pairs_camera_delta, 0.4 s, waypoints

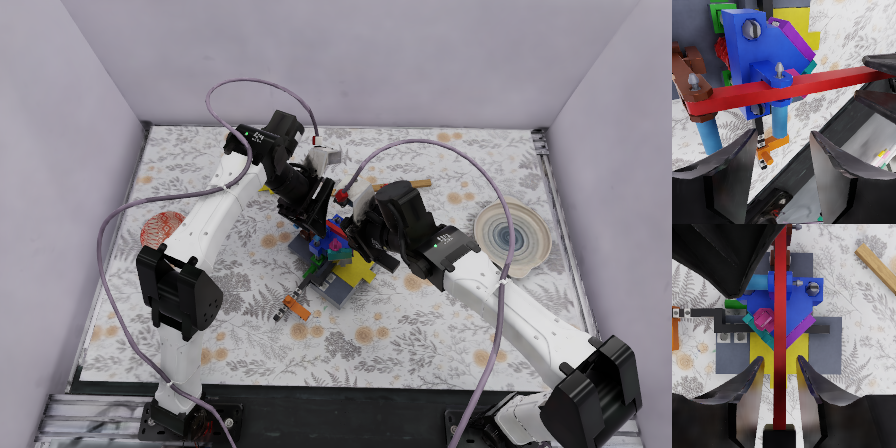R 39 26 795, -59 -13 80, 61 -71 34, 26. L -42 6 815, 55 44 71, 68 25 -68, 43. Camera 909, 0 -46 -89

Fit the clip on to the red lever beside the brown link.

R: position x=+13 y=+0 z=-33 rotation rx=+0.5 ry=-0.2 rz=-0.9 grip=-1 | L: position x=-19 y=-14 z=-18 rotation rx=+0.0 ry=-1.0 rz=+0.4
